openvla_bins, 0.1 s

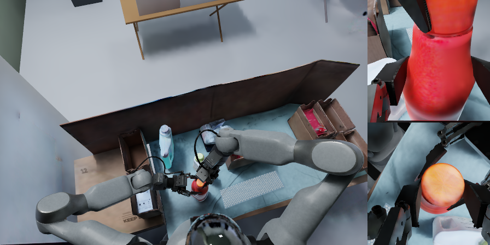R 77 284 1015, -32 72 62, -72 -61 34, 43. L 82 311 1068, 95 16 27, -2 89 -46, 66. Camera 1307, -2 -47 -88

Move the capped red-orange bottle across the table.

128 128 128 129 136 144 90 128 128 128 128 128 128 67
